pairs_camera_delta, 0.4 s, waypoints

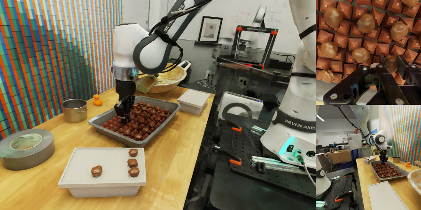R -128 55 710, -9 90 43, -26 39 -88, 21. Camera 414, 9 -90 -43

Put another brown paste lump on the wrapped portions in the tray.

position x=+1 y=+2 z=+0 rotation rx=+0.0 ry=+0.0 rz=+0.3 grip=-1
